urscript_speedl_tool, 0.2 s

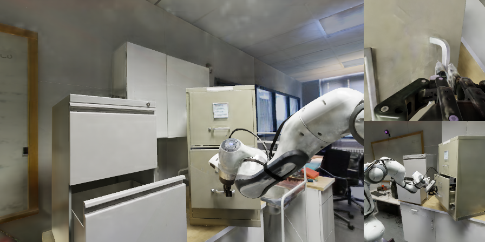R 212 330 887, 9 73 68, -7 68 -73, 13. Camera 552, 0 -3 100, 100 3 0

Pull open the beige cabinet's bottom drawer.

speedl(in_tool([-0.001, 0.106, -0.093, -0.07, 0.00, 0.03]), a=5)
rq_move(255)
